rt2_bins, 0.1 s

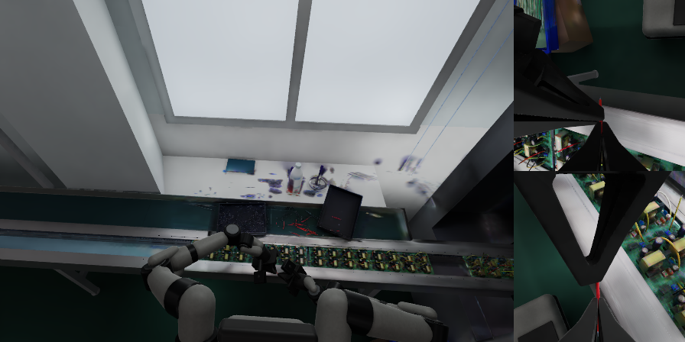R 300 -62 58, 38 72 -58, 88 -47 -1, 1. L 307 -37 81, -26 -50 -83, 0 86 -51, 0. Camera -91 16 1161, 65 4 -76, 6 -100 1

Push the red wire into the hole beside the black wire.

0 128 128 128 128 128 128 215 128 128 128 128 128 128 255
